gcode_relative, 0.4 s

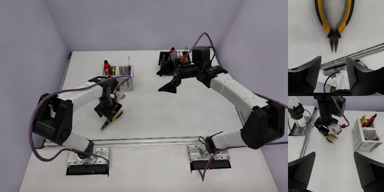R 267 -53 281, -1 98 -19, 100 2 3, 89. L 184 230 70, -1 0 -100, -57 -82 1, 55. Camera -172 47 858, 53 -3 -85, -3 -100 2

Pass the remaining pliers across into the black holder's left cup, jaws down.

T1 G91 G1 X0.3 Y0.0 Z0.0 A0.0 B0.1 C-0.1 S88.9
T2 G91 G1 X-5.8 Y3.5 Z-41.1 A0.3 B0.5 C-1.1 S47.8
